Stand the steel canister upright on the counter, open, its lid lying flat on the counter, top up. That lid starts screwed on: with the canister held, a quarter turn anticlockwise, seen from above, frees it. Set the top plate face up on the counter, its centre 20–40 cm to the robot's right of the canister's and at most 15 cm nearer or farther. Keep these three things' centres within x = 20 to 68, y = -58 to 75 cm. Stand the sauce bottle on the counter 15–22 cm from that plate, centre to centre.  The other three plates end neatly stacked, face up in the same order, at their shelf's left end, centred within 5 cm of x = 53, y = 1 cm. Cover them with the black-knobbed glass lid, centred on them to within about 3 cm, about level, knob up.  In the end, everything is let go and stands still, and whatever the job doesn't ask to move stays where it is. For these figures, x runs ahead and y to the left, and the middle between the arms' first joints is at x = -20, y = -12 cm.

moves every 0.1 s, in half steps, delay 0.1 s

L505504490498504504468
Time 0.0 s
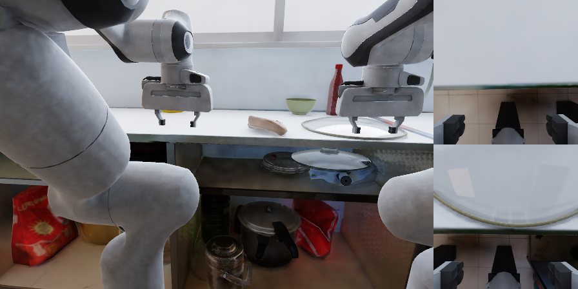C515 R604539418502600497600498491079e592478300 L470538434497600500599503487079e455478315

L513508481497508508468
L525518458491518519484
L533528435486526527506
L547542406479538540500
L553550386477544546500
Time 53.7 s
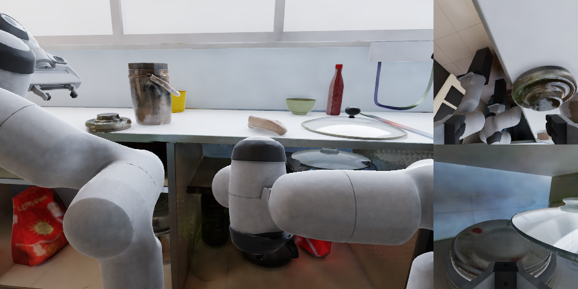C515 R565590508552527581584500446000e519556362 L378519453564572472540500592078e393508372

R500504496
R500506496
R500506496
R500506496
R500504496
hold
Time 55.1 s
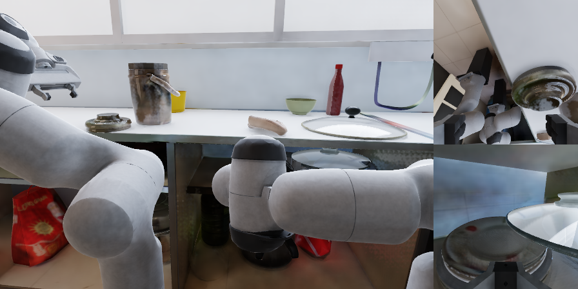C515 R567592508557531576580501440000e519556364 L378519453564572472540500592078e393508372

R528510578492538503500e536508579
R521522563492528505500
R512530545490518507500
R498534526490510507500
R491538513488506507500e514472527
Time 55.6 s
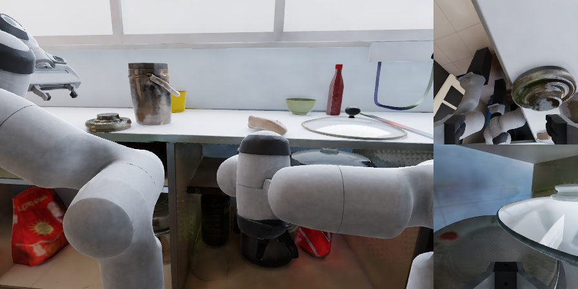C515 R573594518568536564569501427000e523556373 L378519453564572472540500592078e393508372

R482534501490504507500e507466515
R476524496490502507500
R471516492493500509500
R467518487493498509500
R467520483493496509500
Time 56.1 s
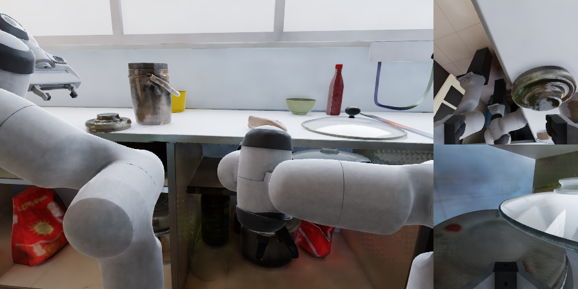C515 R571597518568538563568500427000e524553375 L378519453564572472540500592078e393508372

R464520479492496507500e493468485
R464520473492494505500
R463522469492496507500
R461522467492496507500
R459522465494496506500
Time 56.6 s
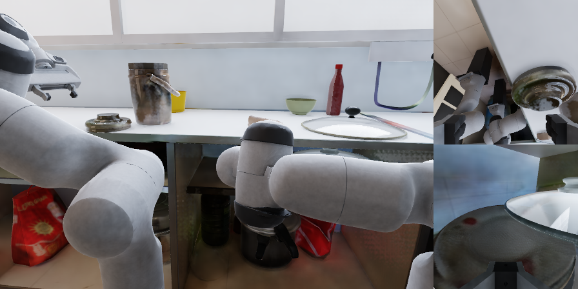C515 R567596517565539565571500429000e523550374 L378519453564572472540500592078e393508372

R457524465492494507500
R457526463492494507500e488470473
R455528463492494505500
R455530463492494507500
R453530464492492507500
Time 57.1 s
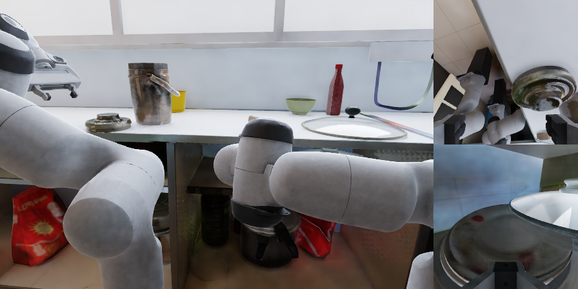C515 R563596515562539568573500432000e522548371 L378519453564572472540500592078e393508372

R453530464492492507500
R453530466492492507500
R464514473494494504500
R472500478496494502500
R477496482496496502500
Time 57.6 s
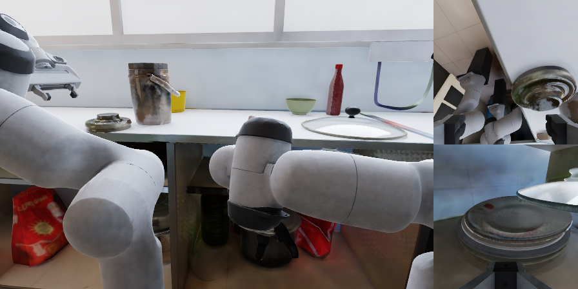C515 R555600510558542570577500436000e520547366 L378519453564572472540500592078e393508372

R477494484496496502500
R477496482496496502500
R475496482496494502500
R475498482496494500500
R483498485
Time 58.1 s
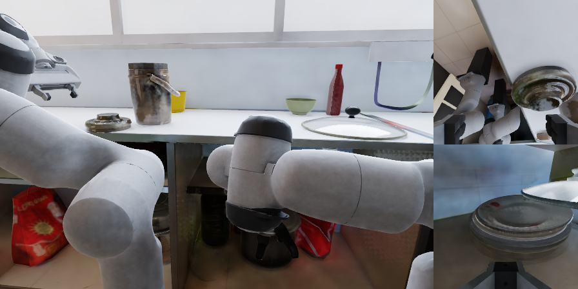C515 R550600508555543572579501439000e519546364 L378519453564572472540500592078e393508372

R491498489e500478494
R497498492
R502496494
R502496496
R502496496
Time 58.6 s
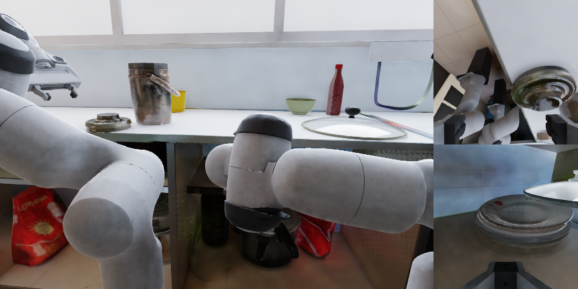C515 R548600507554542572580499440000e519545362 L378519453564572472540500592078e393508372

hold
hold
hold
hold
hold
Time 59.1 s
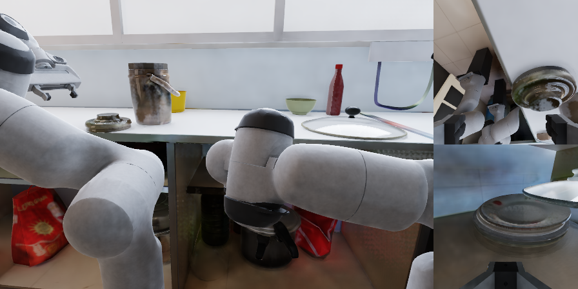C515 R548599506554544572580500440000e519543362 L378519453564572472540500592078e393508372

R492502499
R486502495
R477500492500496500500
R471500488
R469498486502496500500
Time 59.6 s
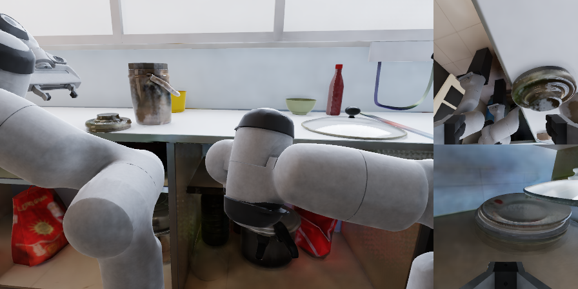C515 R547600505553544572580500441000e519542362 L378519453564572472540500592078e393508372

R469498484502496500500
R471498484
R473498484502496500500
R475498484
R477498484502498500500
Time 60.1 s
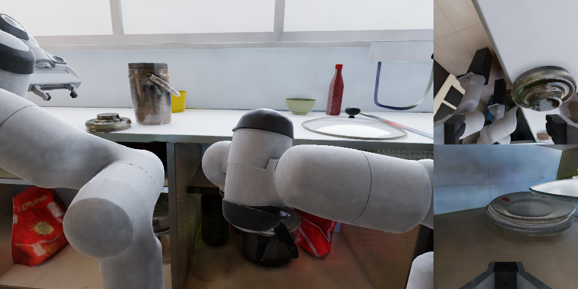C515 R541600503551544574582500443000e518542359 L378519453564572472540500592078e393508372

R475498484502498500500
R475498484502498500500
R475498484502498500500
R475498484502498500500
R475498484502498500500
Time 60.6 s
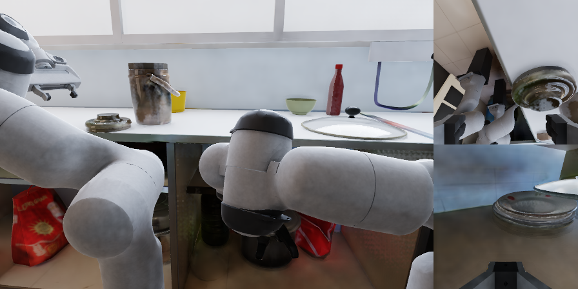C515 R536600501549544575584500446000e517542356 L378519453564572472540500592078e393508372

R475498484502498500500
R475498484
R475496482502498500500
R477496482
R477496482502498500500
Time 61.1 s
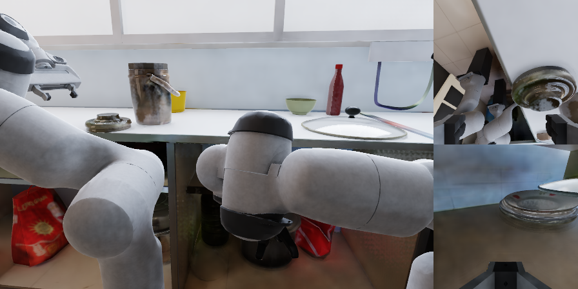C515 R531600498546544577586500448000e516542353 L378519453564572472540500592078e393508372

R477496484
R477496484502498500500
R475496484
R475496484500498500500
R475496484
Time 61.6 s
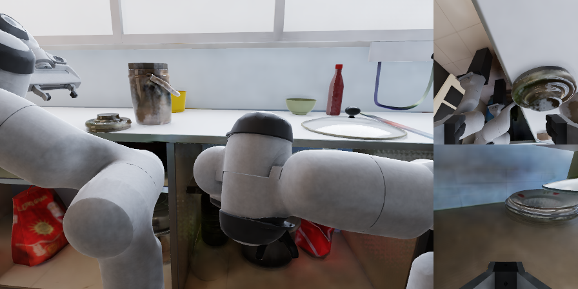C515 R526600496544544578587500451000e516542350 L378519453564572472540500592078e393508372

R475496484500498498500
R477498484
R477498482502498498500
R477498482
R477498482502500500500
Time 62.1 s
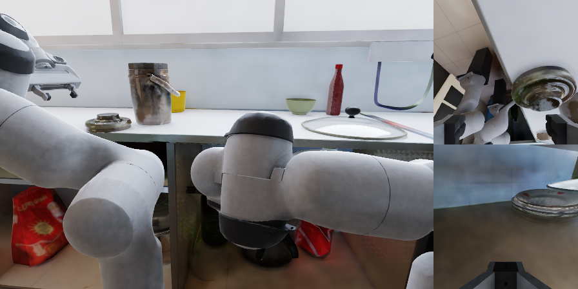C515 R521600494542544579589500454000e515542348 L378519453564572472540500592078e393508372

R475498484502500500500
R477498484502500500500
R477498484502500498500
R477498484500500498500
R475498484e499498484
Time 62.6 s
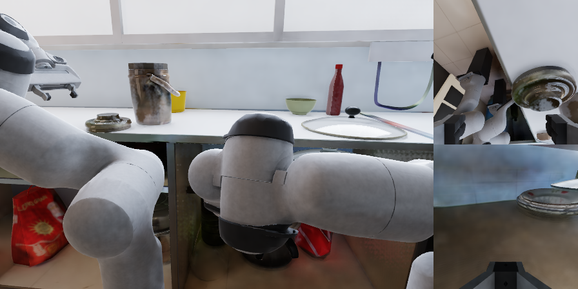C515 R516600491539544581590500456000e515542345 L378519453564572472540500592078e393508372

R475498484502500498500
R475498484
R475498484500500500500
R475498484
R475498486500500500500
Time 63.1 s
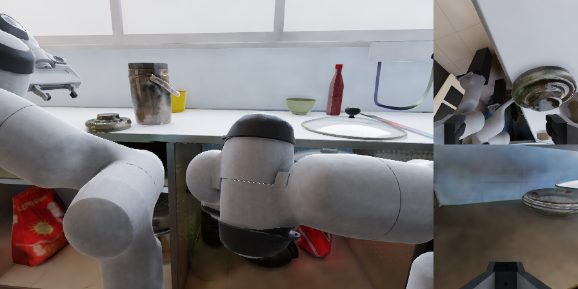C515 R511600489537544582591500459000e515542343 L378519453564572472540500592078e393508372

R481498489
R489498493
R498490498504504498500
R502482502508506495500
R506468504512506493500
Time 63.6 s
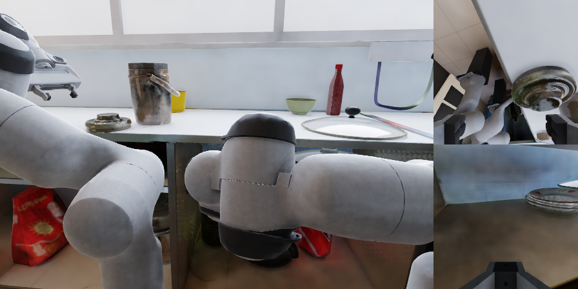C515 R509600487535544582592500461000e515541341 L378519453564572472540500592078e393508372

R510456505517506491500
R510452505519506490500
R510456503519504490500
R508468501517504491500
R504478500515504491500
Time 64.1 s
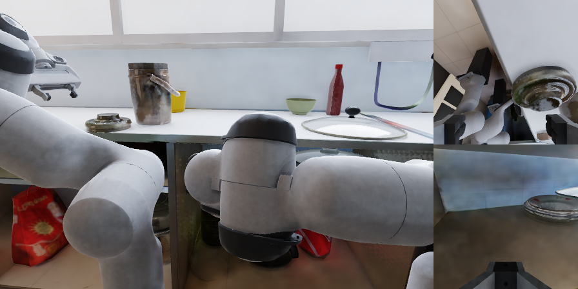C515 R510595488536541584592501460000e515541340 L378519453564572472540500592078e393508372

R502484500513504493500
R502486502512504493500
R502486502512504493500
R502484502512504493500
R500488502510504493500
